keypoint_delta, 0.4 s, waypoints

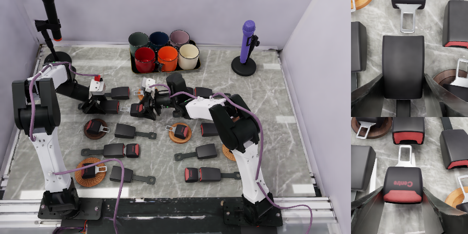R -82 907 546, -95 31 3, 4 0 100, 51. L -221 910 555, 85 53 -2, -3 0 -100, 49. Camera 963, 5 87 49, 100 -6 0

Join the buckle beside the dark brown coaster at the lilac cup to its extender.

R500500500502500542498500458 L520501501500500533501500445
